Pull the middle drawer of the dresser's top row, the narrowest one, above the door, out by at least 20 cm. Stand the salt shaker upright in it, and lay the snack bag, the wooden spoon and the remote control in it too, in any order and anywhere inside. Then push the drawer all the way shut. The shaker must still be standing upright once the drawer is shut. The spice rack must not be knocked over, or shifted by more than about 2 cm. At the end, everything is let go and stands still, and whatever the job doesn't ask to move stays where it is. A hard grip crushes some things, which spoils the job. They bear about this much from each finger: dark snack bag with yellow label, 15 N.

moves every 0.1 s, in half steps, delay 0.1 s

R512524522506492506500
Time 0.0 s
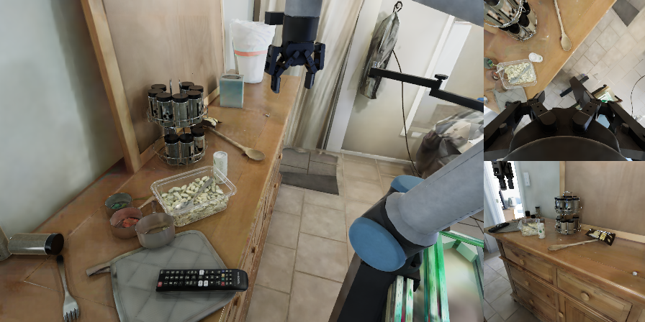C532 R538554420501600501591498541085

R524546548510486510500
R540576577516478518500
R546588588519474521500
R552598593520470522500
R552598593520470522500
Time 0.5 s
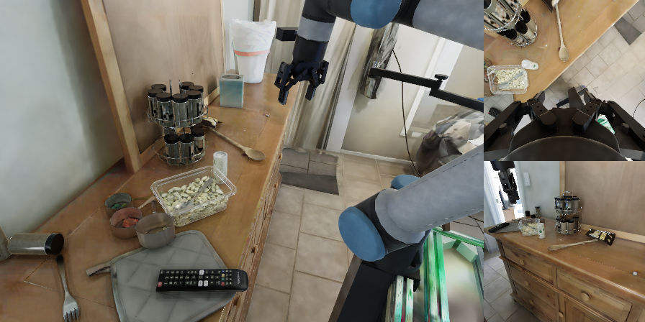C532 R546569436487598512583503556085

R552598593520472522500
R552598593520472522500
R549598594520472522500
R549598594520470522500
R550598592520470522500
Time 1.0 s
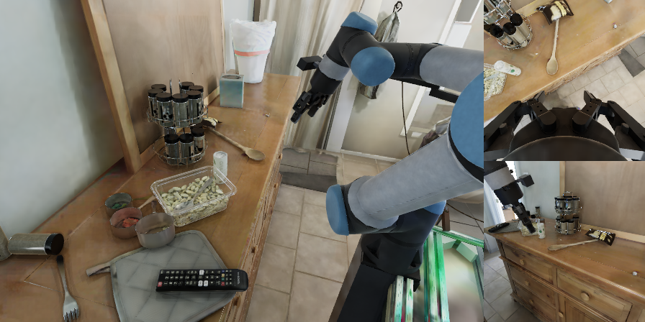C532 R557590458466591523567506574085

R550600592520470522500
R546602591519472524500
R545604589519472524500
R535610585519472524500
R528616581519470524500
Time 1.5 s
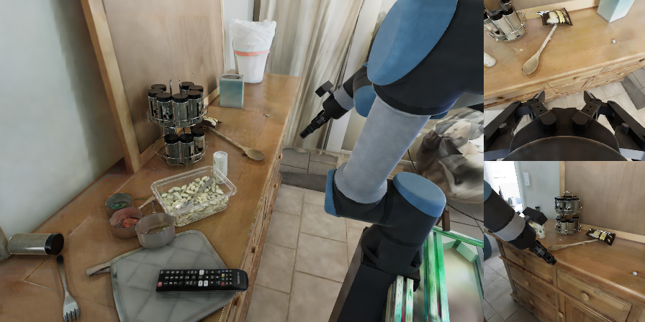C532 R568612479446579527547502588085

R513624573515476525500
R507626568512484525500
R492630558508490527500
R484632554508488527500
R476634549506488525500
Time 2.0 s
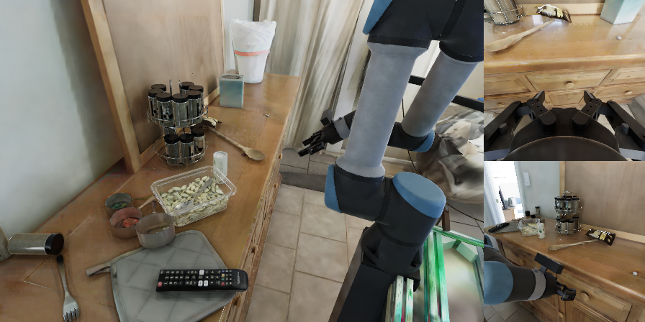C532 R568640495427564526534500594085

R474632550508488524500
R457628545506490522500
R446624542506490520500
R433604530503494511500
R433586524
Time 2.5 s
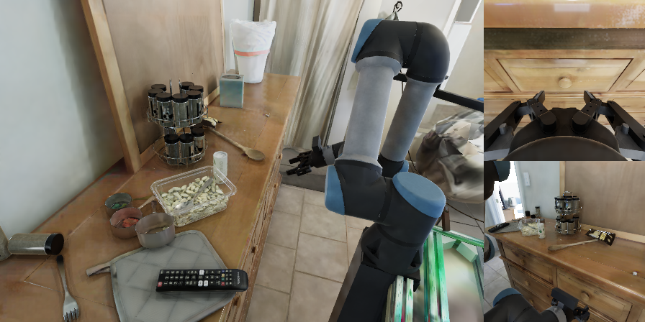C532 R559668506417550523526499597085

R454546511
R479520502
R497500494
R498500496
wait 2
R483500503499500501491
R466500509499500501491
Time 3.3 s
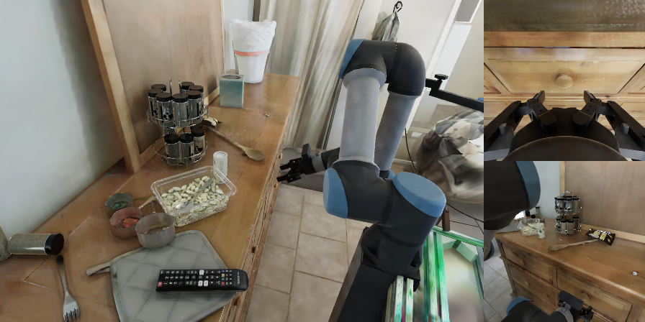C532 R553674507417550523526500597085

R455500512499500501479
R458500510500500500488
R475502506500500500478
R489504503500500500489
R500504500500500500489
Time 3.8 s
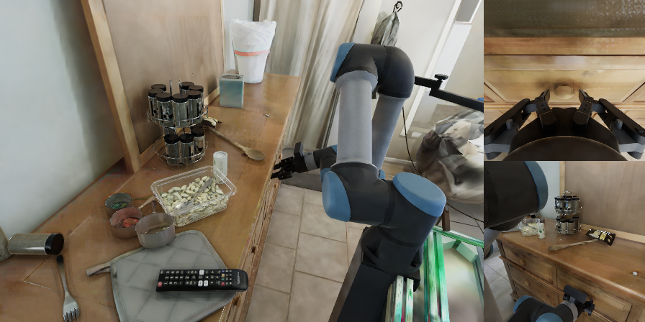C532 R546674509416550523526500597054

hold
hold
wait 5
R500500500500500500495
R500500500500500500495
R500500500500500500495
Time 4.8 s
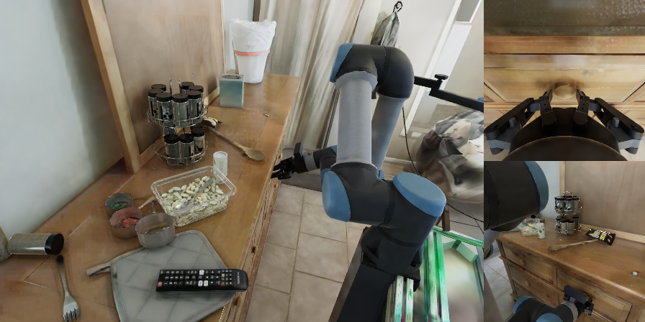C532 R546674509416550523526500597048

hold
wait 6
R500500500500500500495
R500500500500500500495
R500500500500500500495
hold
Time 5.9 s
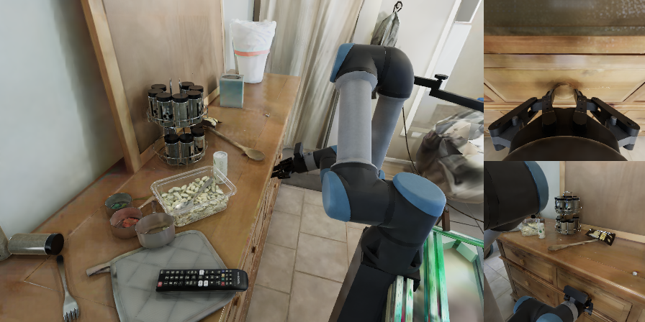C532 R546674509416550523526500597044

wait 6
R500500497
hold
R513500493
R524500490
R542500485
R553500482
R565500479
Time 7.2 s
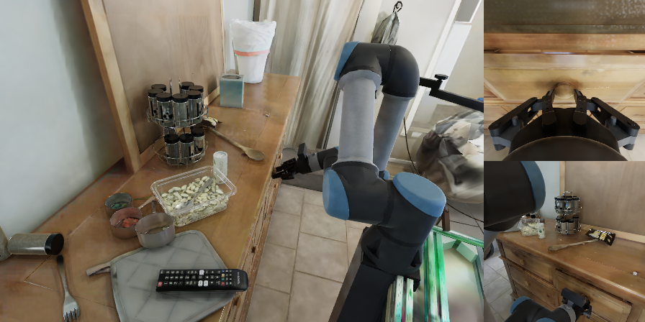C532 R552674508416550523526499597043

R567500479
R569500477
R569500477
R569498477
R569498477
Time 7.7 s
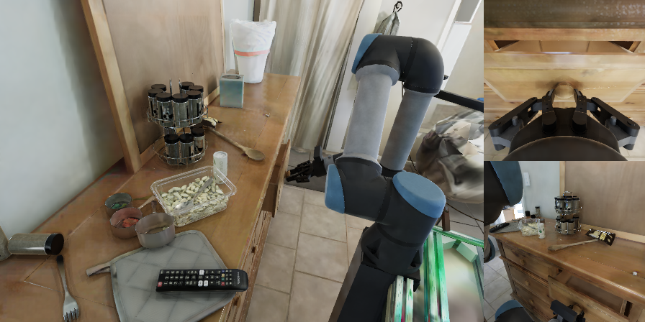C532 R567674504416549523526500597043

R569500477
R569500477
R569500477
R569498477
R569498477
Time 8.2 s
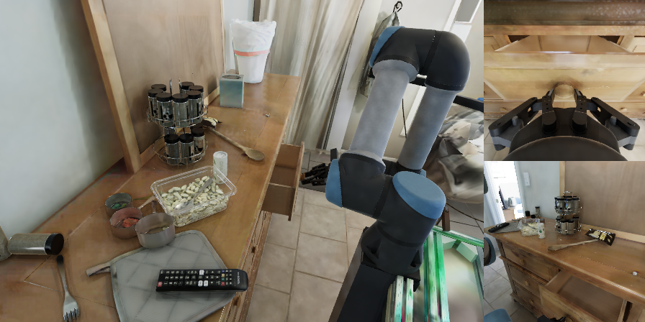C532 R583674499416549523526500596043

R569498477
R569498477
R567498479
R567498479
R567498479
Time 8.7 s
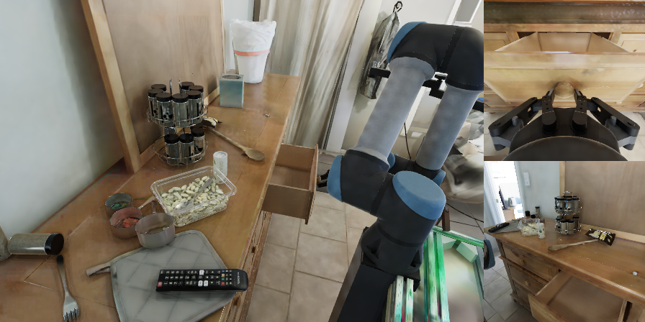C532 R599674495416549523526500596044

R562498479
R558498480
R535498486
R515498493
R498498496
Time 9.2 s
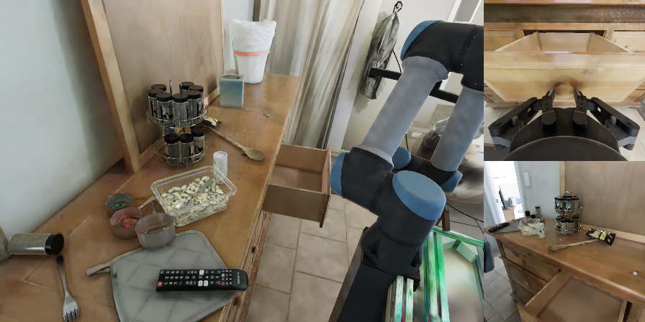C532 R609674492416549523526500596044

R498498496
R498498496
R498498496
R498498496
R498498496
R498498496499500499519
R498498496499500499519
R501494496497500500518
R503490497500498500506
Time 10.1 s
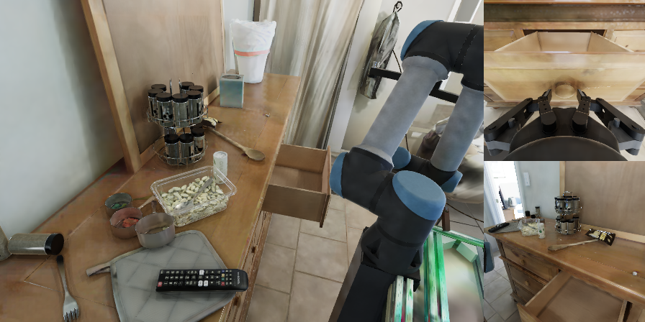C532 R609674492416550523526500596062

R510456496508484494500
R515424495518468490500
R521386495526450484500
R520372497531442479500
R503370497535438478500
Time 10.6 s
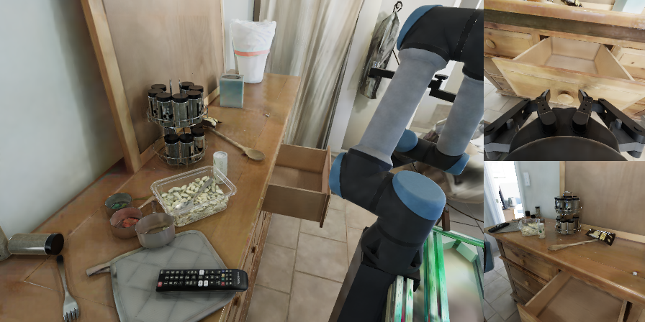C532 R612657490416554507500487599062

R487378496533438479500
R456392497532438481500
R438398499532438478500
R409410499533438479495
R398416500533438479495
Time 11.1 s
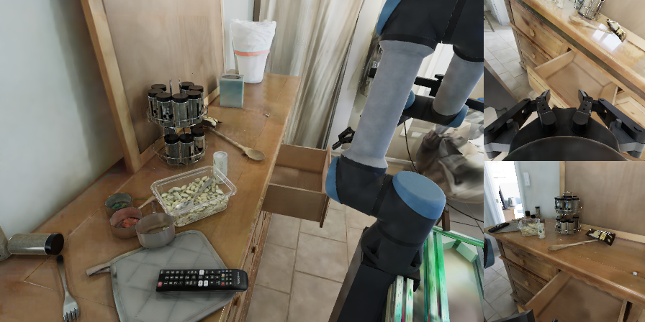C532 R602633489429568484451467581062

R388420499533438479495
R387420500533438479500
R387422500533438479500
R385424499532438481500
R382434493533438479500
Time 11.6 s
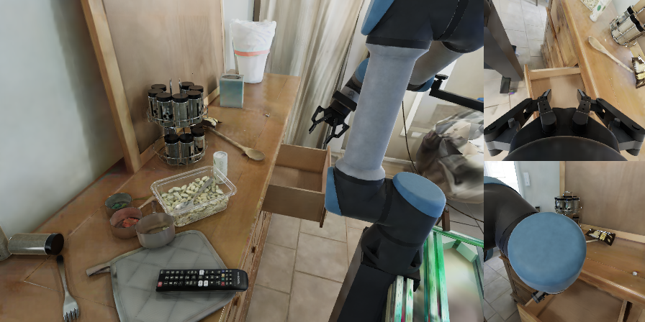C532 R577616488451583473415463538057

R381442489533438479500
R376458482533438479500
R375464478532438481500
R371478474534438482500
R369482469534438482500
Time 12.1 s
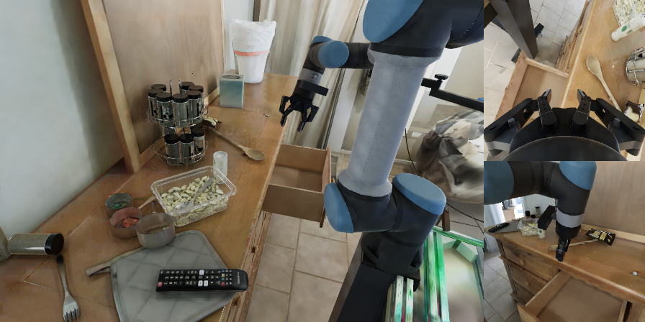C532 R549607484478595478405474484057

R368490468535438481495
R368492468533438479495
R372510475531444482494
R376528482526450484500
R394558496515470493500
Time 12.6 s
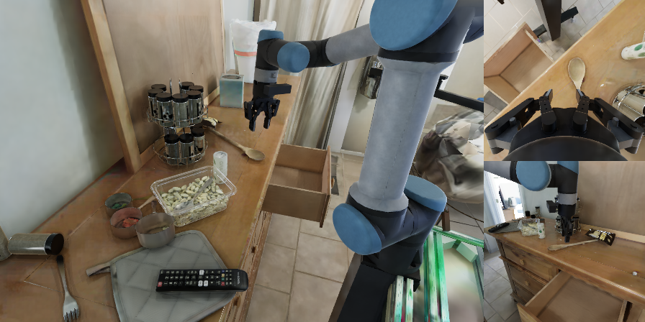C532 R521608477498600497421497439051

R408574507506486497500
R448554508
R475522503
R497498500
R497498500
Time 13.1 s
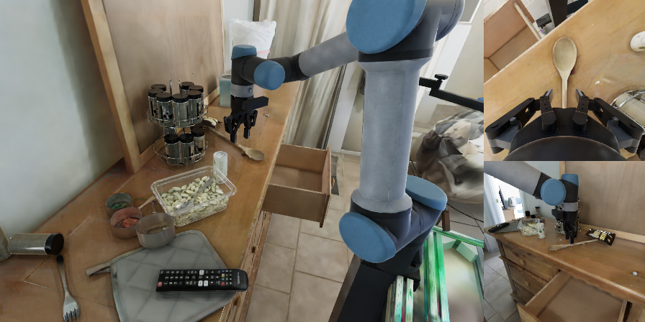C532 R509618478500600499424500435051

R497498500
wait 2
R497506500
R496514502
R497522500500500500492
R500526500500500500492
R503528497500500500485
R503528497500500500493
R503522497499500499486
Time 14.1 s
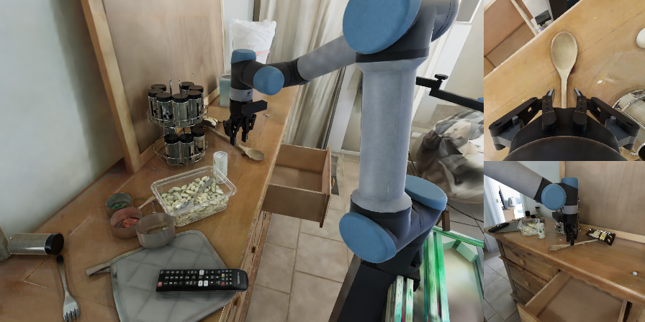C532 R509622478499600500424500435036

R501514499499500499493
R501508499499500499486
R501504499499500499493
R503504497499500499476
R503504497499500499483
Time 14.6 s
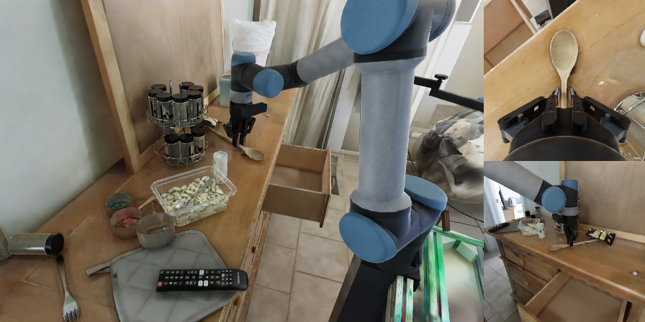C532 R509623478500600500424500435022

R501500499500500500483
R501496499500500500494
R522490474500500500492
R544486451500500500492
R558456439
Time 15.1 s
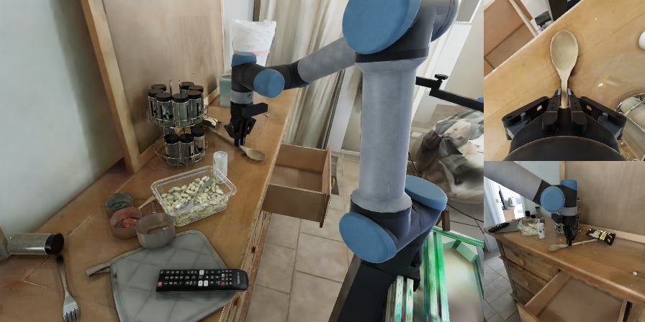C532 R513621473500600500424500434012

R557430449
R549400463
R546394472
R527426487
R513466495
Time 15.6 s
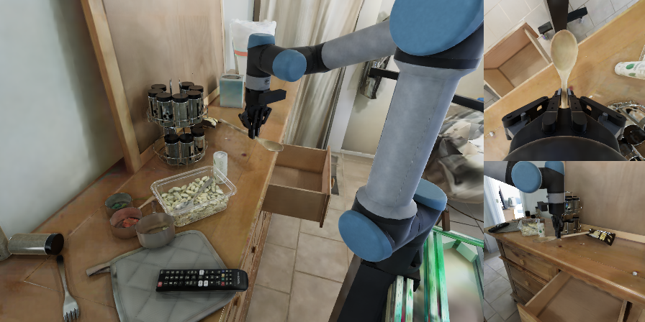C532 R522604465500600500424500434012

R503496503
R503498503
R501498501
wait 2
R530500515500518506490
R559502528499538513490
R586504540499554518490
R587506542499556518490
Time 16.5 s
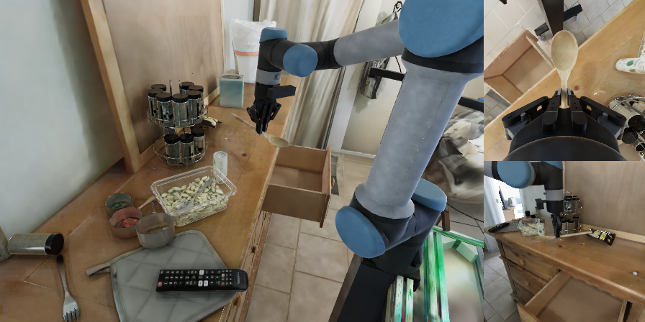C532 R531604470493600500414494450012

R590506542499558518490
R589506540498558520490
R589506540498558520490
R589508543498558520490
R589508543499558518490
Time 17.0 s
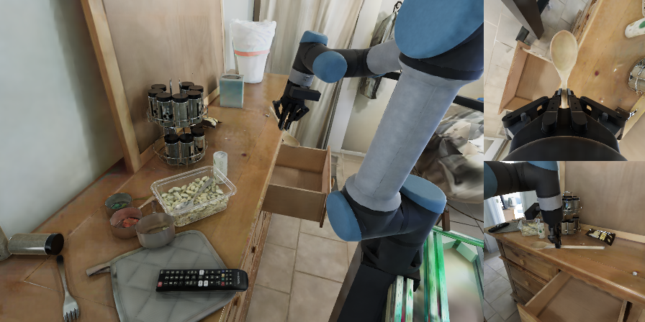C532 R551605479480598505402480492012

R590508542498558520490
R586510540498558520490
R584512539498558520490
R572524535499558518490
R562532531499558518490
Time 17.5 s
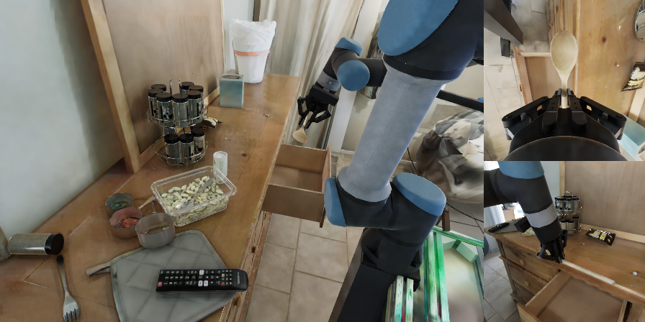C532 R570607489470594516413466536012

R546574527499540513490
R540608524499520507490
R517642517
R500646508
R477650503
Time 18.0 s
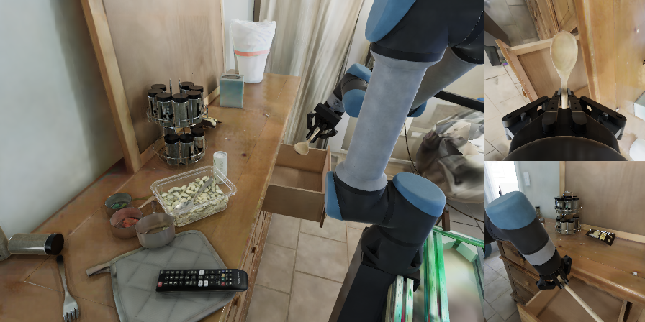C532 R576633494468592522423461550012

R469648504
R452644507
R444642510
R434638512
R431636514
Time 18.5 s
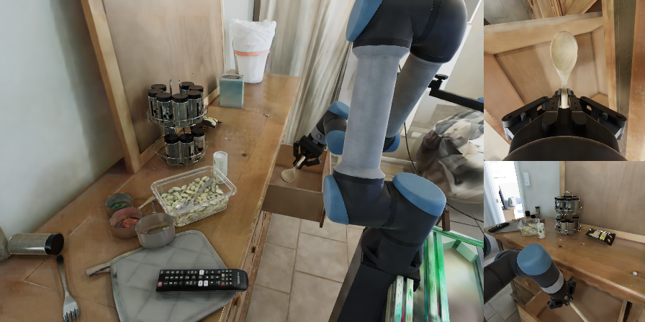C532 R567662497468592522423461551012

R438618513
R445604511
R463572507
R475552503
R490524499
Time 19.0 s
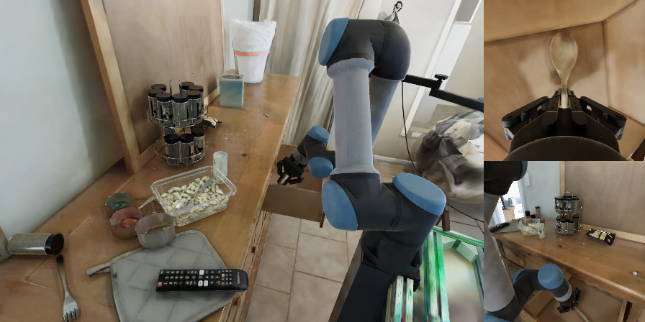C532 R556682500467592521423461551012

R496514499
R499504499
R499504499
R499504499
R499504499
R499502499
hold
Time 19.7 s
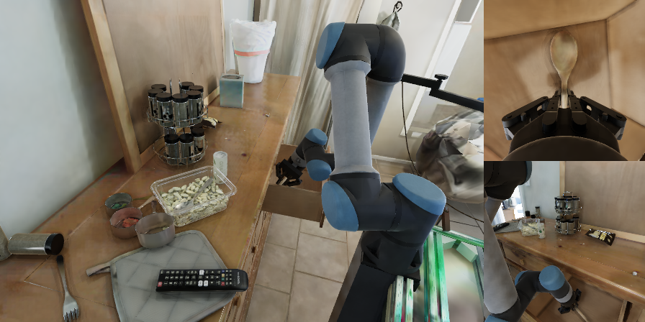C532 R556684500468592521423461551012

hold
R499500499500500500518
R500500500500500500518
R500496500500500500518
R501494499500500500510
R514460491
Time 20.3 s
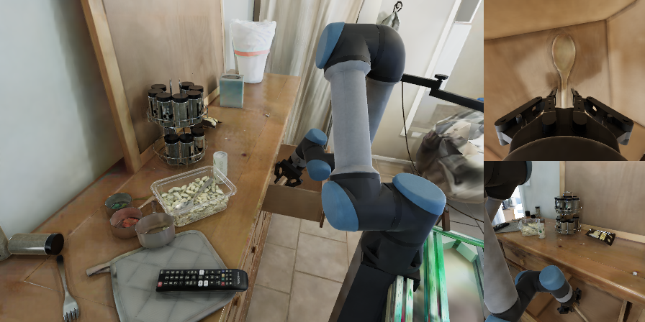C532 R556683500468592521423461551030

R529428484
R558394480
R577386480
R590378481
R590378481
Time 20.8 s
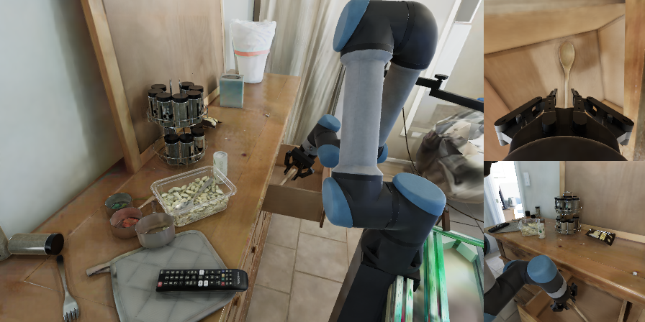C532 R568663495468592521423462551030

R570370487
R552362489
R513360474500504500500
R488364458499510499500
R457380432494518497500
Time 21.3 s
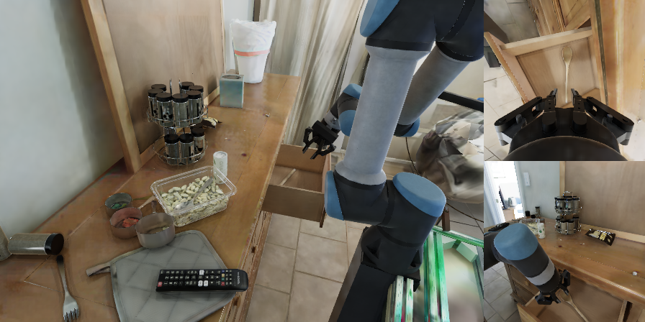C532 R577633490468593521424462553030

R444394417493522496500
R435408403491524495507
R434414398491522495507
R432424391491522495509
R431430387493524496500
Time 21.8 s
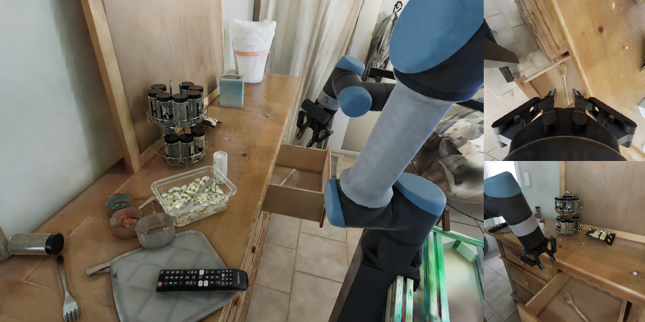C532 R563612469476595519433469567037

R431444381493524496505
R430454379491524495500
R430468373491524495505
R430476370491524495500
R432484369493524496505
